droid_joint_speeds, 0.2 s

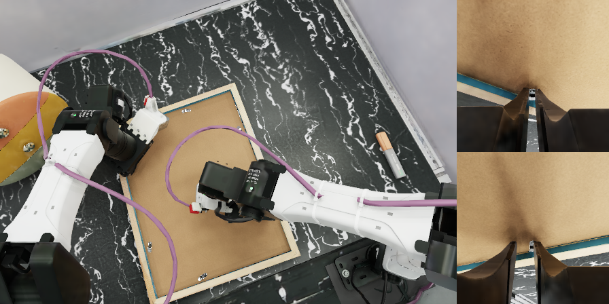R joints 49 100 68 -57 0 -20, 200 -99 51, 3 2 -100, 93 -37 2, 19. L joints -21 129 104 -61 7 38, 395 154 27, 4 -15 -99, -86 -51 5, 7. Camera 142 2 757, 27 -10 -96, -35 -94 0

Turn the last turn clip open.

[-0.02, 0.00, 0.00, 0.00, 0.00, 0.00, 0.94, 0.05, 0.02, 0.01, 0.04, -0.02, -0.62, 1.00]
